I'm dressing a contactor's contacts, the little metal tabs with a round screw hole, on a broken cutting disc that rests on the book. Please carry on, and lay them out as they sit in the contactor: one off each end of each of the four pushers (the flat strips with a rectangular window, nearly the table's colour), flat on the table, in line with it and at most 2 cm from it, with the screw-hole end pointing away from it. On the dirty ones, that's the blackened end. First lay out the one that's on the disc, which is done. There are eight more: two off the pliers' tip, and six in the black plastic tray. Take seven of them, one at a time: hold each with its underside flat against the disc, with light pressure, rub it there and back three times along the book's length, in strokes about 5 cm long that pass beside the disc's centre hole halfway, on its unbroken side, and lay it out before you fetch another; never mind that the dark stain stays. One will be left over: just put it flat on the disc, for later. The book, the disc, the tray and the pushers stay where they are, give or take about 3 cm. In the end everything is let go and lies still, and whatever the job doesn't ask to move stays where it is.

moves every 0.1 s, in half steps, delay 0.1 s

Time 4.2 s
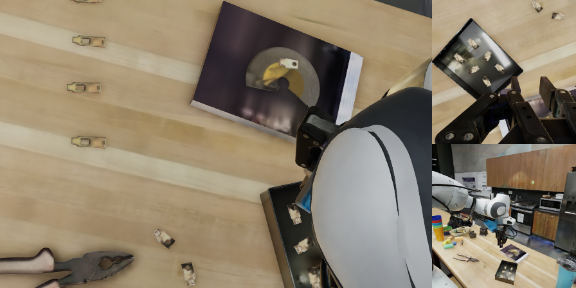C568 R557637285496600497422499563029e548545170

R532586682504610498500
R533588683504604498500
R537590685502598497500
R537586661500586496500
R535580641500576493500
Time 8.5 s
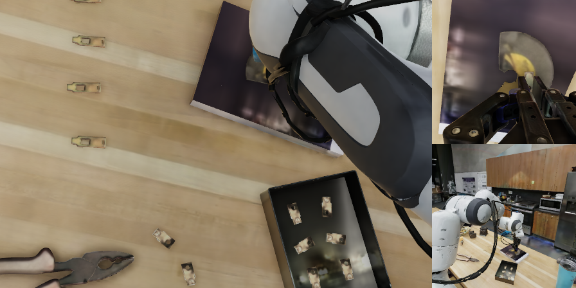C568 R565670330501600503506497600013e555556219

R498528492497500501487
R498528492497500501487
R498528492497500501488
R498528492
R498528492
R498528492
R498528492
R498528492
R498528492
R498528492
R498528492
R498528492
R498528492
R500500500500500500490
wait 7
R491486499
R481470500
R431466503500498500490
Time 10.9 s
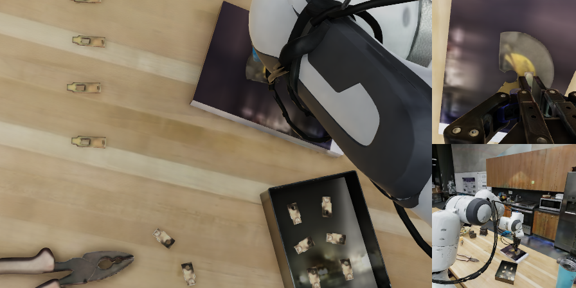C568 R565669330501600503506497600011e554556219

R384462503497496501490
R339468497497494501490
R315472495496492500490
R309478493496492500490
R315484495495490501490
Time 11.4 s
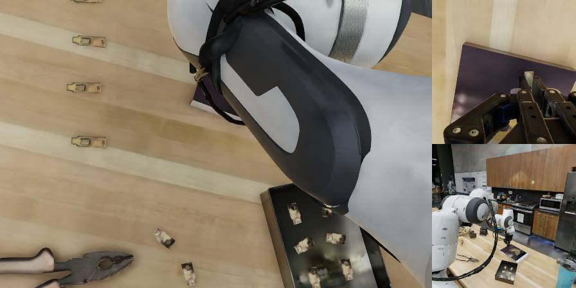C568 R541667332501600504503496600011e549556220

R346498497495492501490
R375512503495492501490
R424528506493494500490
R458538508493496500490
R483536509
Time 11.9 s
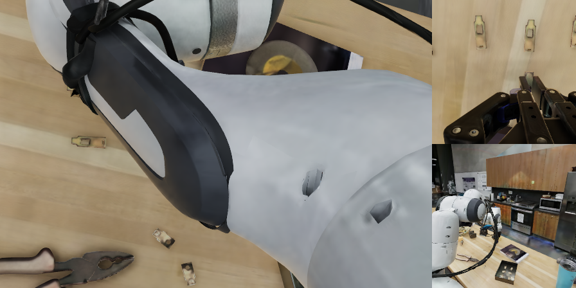C568 R514668331501600503498497600011e542557222

R496528507
R498516508
R498508508
R498500508
R497496505
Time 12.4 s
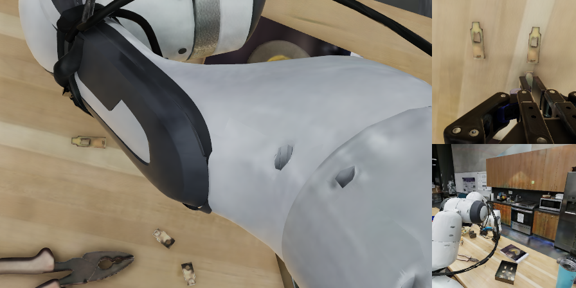C568 R513673331501600500497500600011e541560225

R497496505
R497496505
R497496505
R497496505
R497496505
R498496503
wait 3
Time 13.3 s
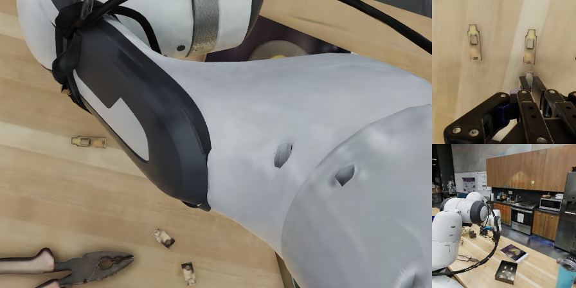C568 R512673332500600501497499600011e541560226

hold
hold
hold
hold
hold
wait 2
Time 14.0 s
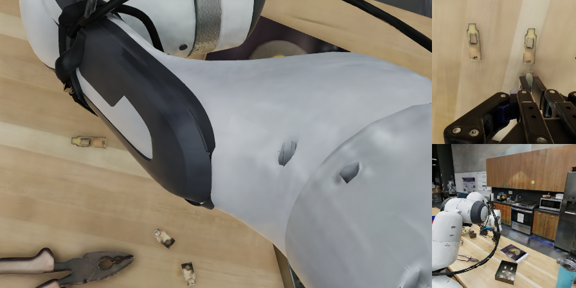C568 R512673332500600501497499600011e542560226

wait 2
R500506500
R500510500
R500512500
R500512500
R500508500503500499514
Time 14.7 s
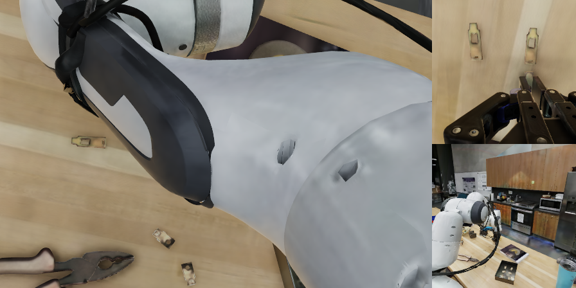C568 R512674332500600500497500600011e542560226

R499506502503500499511
R499504502503500499511
R499504502
R499504502
R497504501
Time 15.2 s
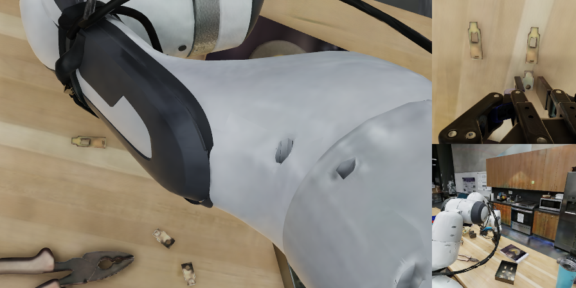C568 R513674332501600500497500600022e542561226

R497504501
hold
hold
hold
R502500497
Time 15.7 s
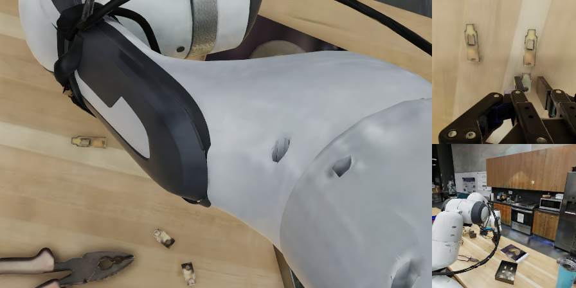C568 R512675333501600501497499600022e542561226

R504474493500502500509
R504450489500502500509
R514434445499512502509
R525424399497520501500
R536438345495532501500
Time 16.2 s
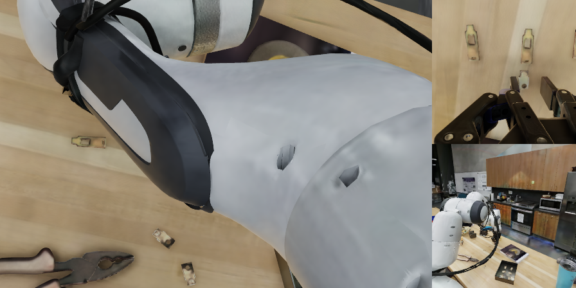C568 R512671332501600502500498600031e542559223

R544454305492542502500
R549470285491550504500
R549480280492556505500
R547484288496558507500
R543488295498560508500
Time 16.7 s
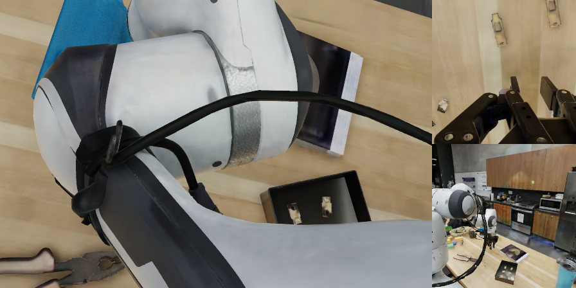C568 R520666302503600496527503596031e544548201

R536498326499554509500
R527506356500550507500
R518516404502540508500
R509524442502530508500
R500522472502520508500
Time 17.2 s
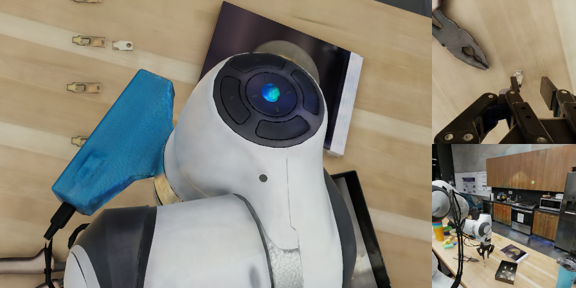C568 R526669275501600494554504584031e546544178

R497518489500512507500
R495510497500508507500
R495506501500504507500
R493502503500504507500
R493500503499504506500
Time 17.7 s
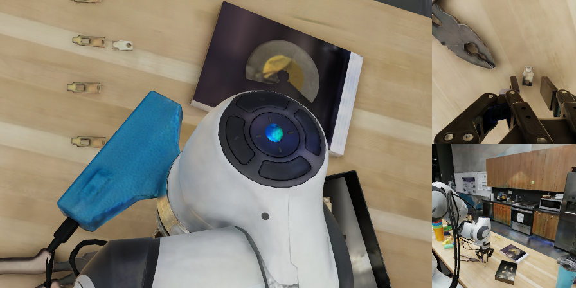C568 R527673272500600495559504581031e546544176

R493498503499504506500
R493498503499504506500
R493498503499504506500
R495498504
R498498503
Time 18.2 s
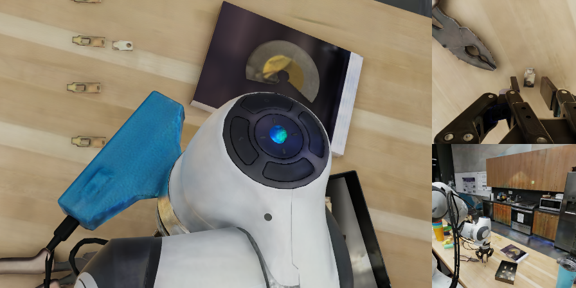C568 R527673272498600495560505580031e546544176

R498498503
R498498503
R498498503
R498498503
R498498503
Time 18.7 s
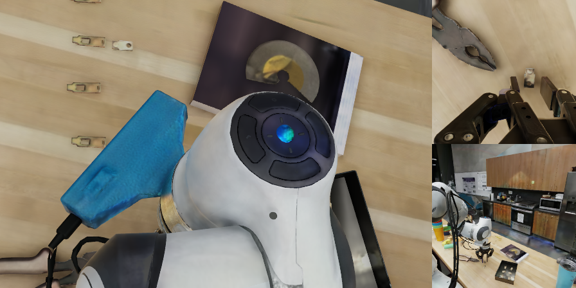C568 R526673272497600495560506579031e546544176

R498498503
hold
hold
hold
hold
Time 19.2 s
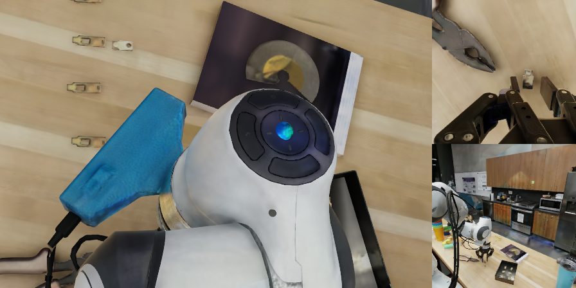C568 R526673272497600495560506580031e546544177

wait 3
R501502498
R498508499
R498514499
R498518499
R497520501
R498520503
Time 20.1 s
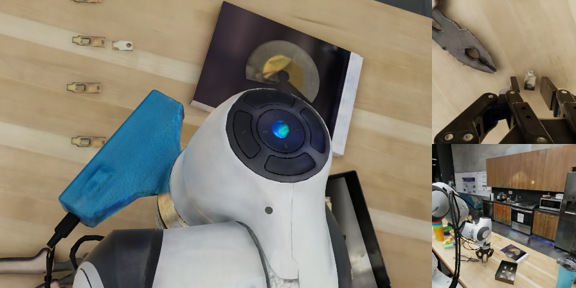C568 R526674272497600494560507580031e546544178

R498518503
R499518502
R499520502
R500522500
R498522499503500499490
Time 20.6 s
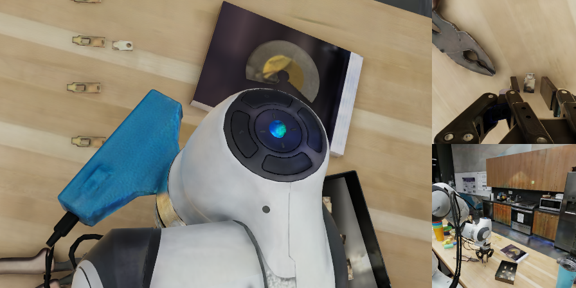C568 R526675272497600494560506580031e546544179

R499520497503500499490
R499522497500500500483
R500520493500500500492
R500522493500500500491
R499520490
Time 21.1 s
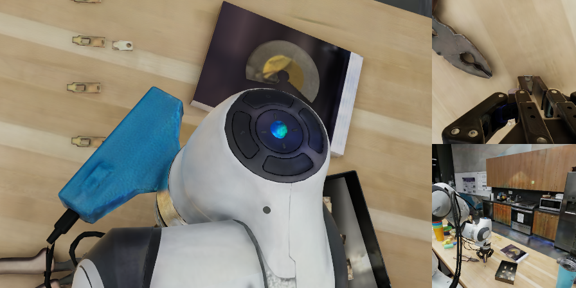C568 R526675274497600496560505580014e546544179

R499520490
R500520488
R500520488498500499487
R500520488498500499487
R500520488498500499488
